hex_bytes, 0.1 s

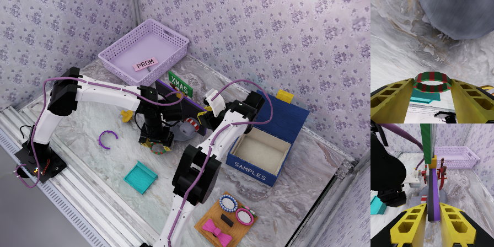R 58 880 645, -66 48 58, 66 -1 75, 19. L -105 1010 589, 5 99 -14, 97 -8 -22, 61. Camera 1057, 0 82 57, 100 1 0

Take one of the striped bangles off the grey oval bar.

800800800800800800CCB80D7F882C7F8800805614
